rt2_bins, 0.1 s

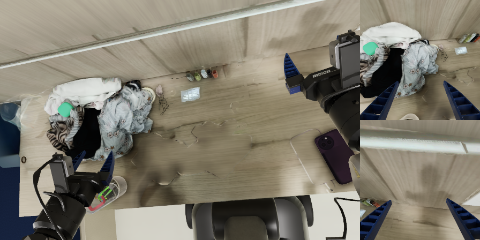R 444 -211 265, 83 14 -54, 17 -99 1, 102. L 275 354 202, 70 -12 -71, -11 -99 6, 83. Camera 270 -37 863, 11 22 -97, -11 -97 -23

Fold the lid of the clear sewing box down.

0 128 128 128 128 128 128 0 124 130 126 128 132 131 51
